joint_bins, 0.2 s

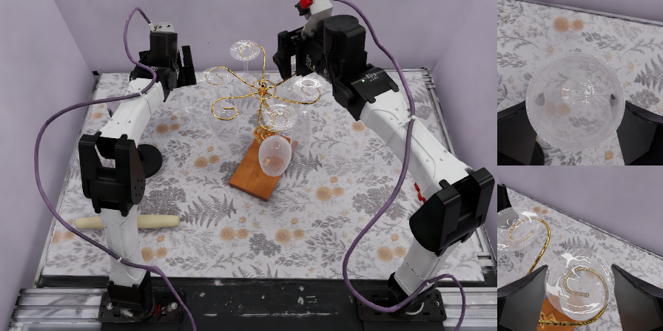R joints 27 100 103 -16 -2 1, 477 -53 357, 85 48 -23, 49 -87 0, 69. L joints -9 120 108 -25 -15 -11, 574 256 183, 80 14 -58, 17 -98 0, 75. Camera -169 26 934, 52 2 -86, 0 -100 -3

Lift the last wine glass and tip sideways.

127 128 128 127 127 129 231 130 113 119 123 136 113 174
